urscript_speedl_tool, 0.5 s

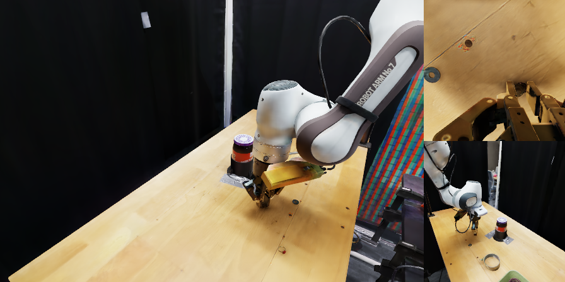R 144 469 458, 0 100 0, -95 0 -30, 20. Camera 484, 0 50 87, 100 1 0

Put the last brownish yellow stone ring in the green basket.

speedl(in_tool([0.002, -0.002, -0.015, 0.00, 0.00, 0.00]), a=5)
rq_move(255)
